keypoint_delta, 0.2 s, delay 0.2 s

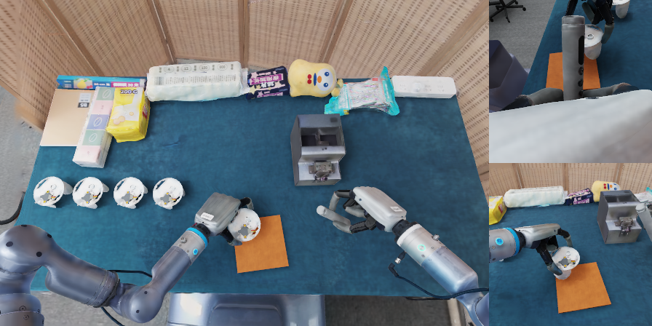R 203 659 109, -81 56 -19, -12 16 98, 18, tips 2 99 117, -10 118 145, -13 82 82, -29 80 72, -47 77 73. L -13 746 108, 61 76 -22, 33 1 95, 85, tips -2 73 143, 11 148 154, 20 77 85, 31 83 75, 48 83 70. Camera 829, -1 94 35, 100 1 0

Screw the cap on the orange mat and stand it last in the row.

R531506510521535531529529496t500500501i500500500 L473498529492500470502501519t500500500i500500500
